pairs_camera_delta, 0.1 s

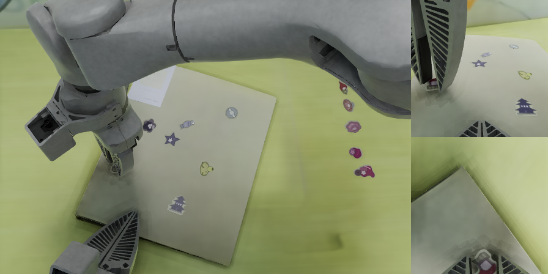R -137 40 872, 0 47 88, -62 -69 37, 23. L -111 127 843, 32 -52 80, 94 30 -18, 0. Camera 817, 0 -51 -86

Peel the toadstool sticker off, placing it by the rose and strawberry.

R: position x=+0 y=-3 z=-5 rotation rx=+0.0 ry=+0.0 rz=+0.4 grip=-4 | L: rotation rx=+0.0 ry=-0.1 rz=+0.1
